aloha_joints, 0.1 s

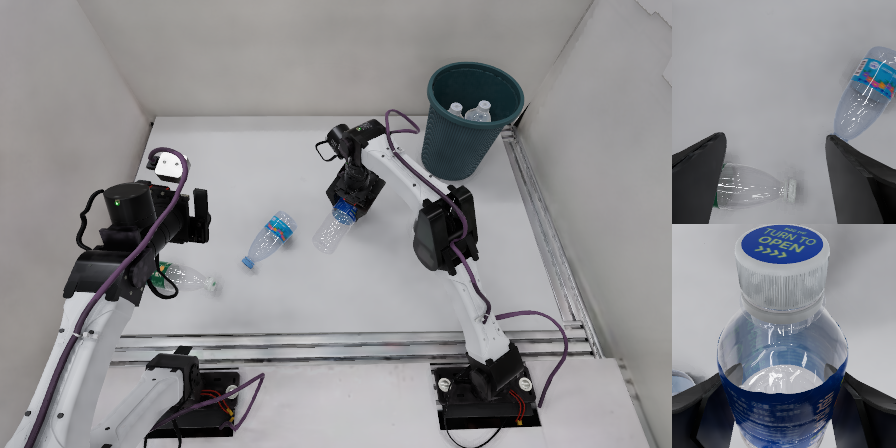R joints 31 142 135 -77 4 64, 404 -34 74, 12 0 -99, -53 -85 -7, 54. L joints -6 51 54 -33 1 5, 288 283 245, 86 -9 -51, -14 -99 -7, 67. Camera -108 11 854, 52 -2 -86, -2 -100 1
[-0.099, 0.893, 0.940, -0.580, 0.018, 0.094, 0.71, 0.539, 2.474, 2.355, -1.352, 0.064, 1.109, 0.58]

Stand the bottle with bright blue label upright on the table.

[-0.099, 0.893, 0.940, -0.580, 0.018, 0.094, 0.70, 0.588, 2.354, 2.253, -1.237, 0.242, 1.047, 0.14]
